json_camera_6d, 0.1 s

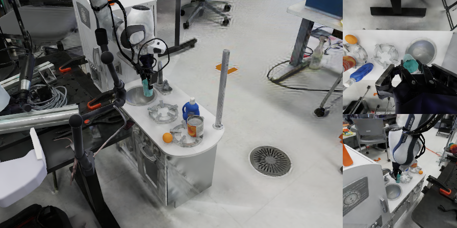R -106 -130 1343, 1 77 63, -61 -50 62, 48. Camera 865, 0 -77 -64
{"arm": {"position": [-0.106, -0.130, 1.343], "rotation": [-0.793, 0.390, -0.468, -0.609, -0.499, 0.617], "gripper": 0.048}}

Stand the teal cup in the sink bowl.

{"arm": {"position": [-0.132, -0.153, 1.359], "rotation": [-0.799, 0.384, -0.463, -0.602, -0.507, 0.618], "gripper": 0.008}}
